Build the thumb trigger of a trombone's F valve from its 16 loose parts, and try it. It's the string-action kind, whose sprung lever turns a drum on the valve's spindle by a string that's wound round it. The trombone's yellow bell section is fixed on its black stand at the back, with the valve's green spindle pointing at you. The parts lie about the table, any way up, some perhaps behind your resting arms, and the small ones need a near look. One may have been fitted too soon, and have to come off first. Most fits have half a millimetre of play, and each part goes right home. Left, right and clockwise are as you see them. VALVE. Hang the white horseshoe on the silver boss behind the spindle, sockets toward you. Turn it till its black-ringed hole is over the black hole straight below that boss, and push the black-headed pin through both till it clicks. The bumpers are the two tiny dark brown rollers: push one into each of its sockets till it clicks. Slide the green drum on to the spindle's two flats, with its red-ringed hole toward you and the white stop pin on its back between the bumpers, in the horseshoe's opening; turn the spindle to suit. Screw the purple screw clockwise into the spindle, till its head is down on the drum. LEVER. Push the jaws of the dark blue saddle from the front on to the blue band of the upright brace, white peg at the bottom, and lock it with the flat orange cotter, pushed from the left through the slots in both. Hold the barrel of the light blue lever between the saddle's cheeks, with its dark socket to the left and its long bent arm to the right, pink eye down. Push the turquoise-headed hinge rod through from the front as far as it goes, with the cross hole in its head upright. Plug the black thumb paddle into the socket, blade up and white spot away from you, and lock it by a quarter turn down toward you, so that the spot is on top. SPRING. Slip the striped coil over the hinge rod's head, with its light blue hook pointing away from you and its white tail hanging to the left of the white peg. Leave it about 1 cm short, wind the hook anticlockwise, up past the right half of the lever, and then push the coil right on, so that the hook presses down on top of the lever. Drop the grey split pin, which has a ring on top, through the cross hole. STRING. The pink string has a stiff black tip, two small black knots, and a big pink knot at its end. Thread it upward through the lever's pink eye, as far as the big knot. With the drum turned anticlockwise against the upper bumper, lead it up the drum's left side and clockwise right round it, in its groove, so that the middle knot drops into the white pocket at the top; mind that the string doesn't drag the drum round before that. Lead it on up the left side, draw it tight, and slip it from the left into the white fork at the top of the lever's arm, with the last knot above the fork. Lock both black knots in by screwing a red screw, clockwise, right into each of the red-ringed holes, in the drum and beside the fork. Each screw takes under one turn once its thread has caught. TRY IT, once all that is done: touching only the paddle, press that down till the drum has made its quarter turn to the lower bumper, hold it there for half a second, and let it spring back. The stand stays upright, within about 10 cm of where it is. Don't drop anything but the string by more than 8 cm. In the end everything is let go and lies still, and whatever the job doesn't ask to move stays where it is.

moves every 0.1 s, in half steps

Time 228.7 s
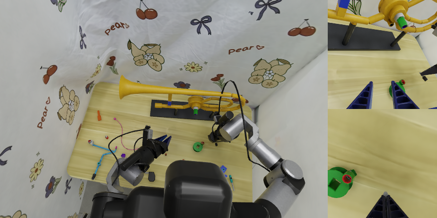C566 R568805341486598516598512516005e612725280 L510777339561539569576447463026e432756236

R290506503524504563496e469586454
R276470506527514574496e462596438
R297428517529526580496e457594423
R346394530529534576496e455582415
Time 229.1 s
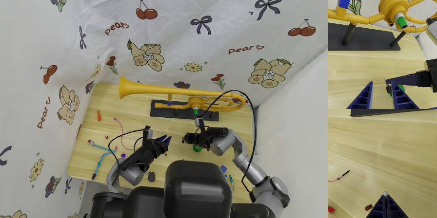C566 R525796344443571540580559510005e604743267 L510777339561539569576447463026e432756236

R404384536524536567496e455566419
R456398535519532553496e462546432
R487436523512522531496e477526455
R499474510505508512496e491510483
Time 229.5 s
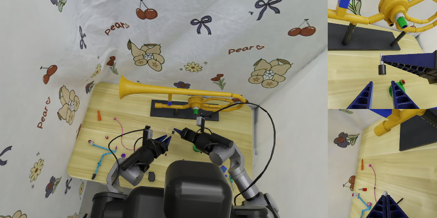C566 R516779350433546559559580505005e598752255 L510777339561539569576447463026e432756236

R498492504
hold
hold
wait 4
L508506507500496498500
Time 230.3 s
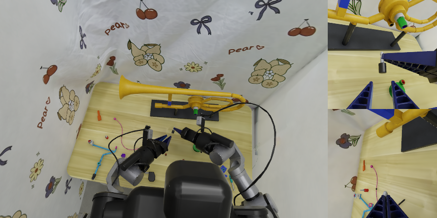C566 R515779350433545559559581505005e597752255 L510777340560539570576447464026e432756236

L517512513500494498500
L516510507
L512506507
L511506511
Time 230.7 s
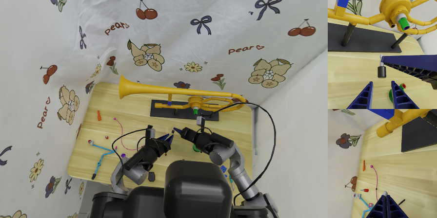C566 R515779350433545559559581505005e597752255 L513779342559538571577446465026e436758237

L511506509
L506504506e491500513
L504502506e489498515
L506504506
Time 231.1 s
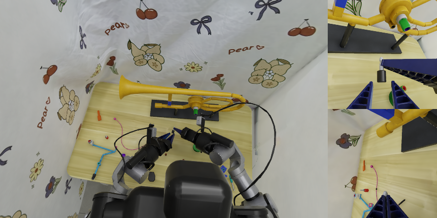C566 R515779350433545559559581505005e597752255 L514780343559538571577446465026e436758240

L506504508
L506504508
L506502506
L504502502
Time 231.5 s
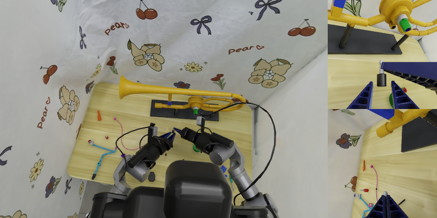C566 R515779350433545559559581505005e597752255 L515781344559538571577446465026e437759241

Le490498507
L500500500500498500474e490498507
L500500500500500500474
L502498500500500498488
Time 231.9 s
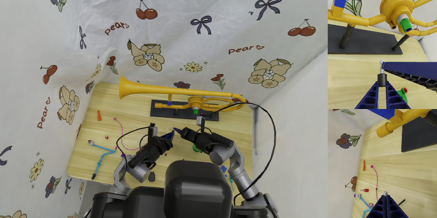C566 R515779351433545559559581505005e597752255 L515781345559538571577446466011e436758242

L502500500500500498489
L500500500500500500489
L500500498500500500489
hold
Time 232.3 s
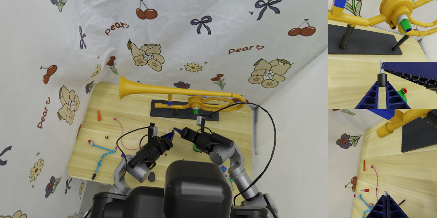C566 R515779351433545559559581505005e597752255 L515781345559538571577446466011e436758242

hold
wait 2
R500500500500500498514
R502500500500500498510
R500498498500500500506
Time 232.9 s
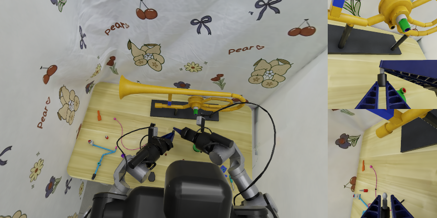C566 R515779351433545559559580505015e597752255 L516781344559538571576446465011e435758242

hold
hold
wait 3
R513492489
R525484478
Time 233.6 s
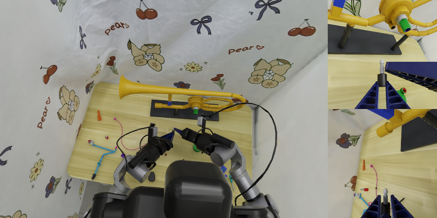C566 R517777349433545559559580505015e599752254 L515781344559538571577446465011e435758242

R520454469
R509428459
R501416460502500502500
R499422460498502500500
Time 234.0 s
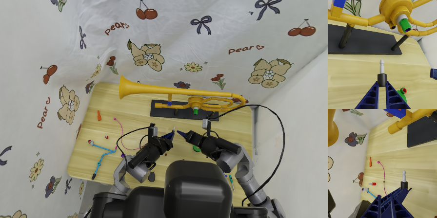C566 R519764341434546559559581503015e603750251 L515781344559538571577446466011e435758242

R500450468492506501509
R500474474488510503509
R502504476480514505521
R503520478478516505517
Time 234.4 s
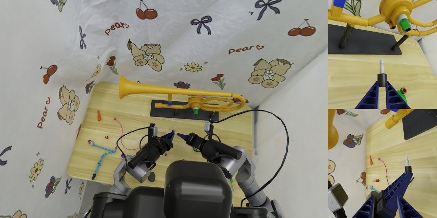C566 R520761335438552559557582488035e601751250 L515781344559538571577446466011e435758242

R505538482474518506525
R503546482470518506517
R505552482470520506525
R503552482470522506518
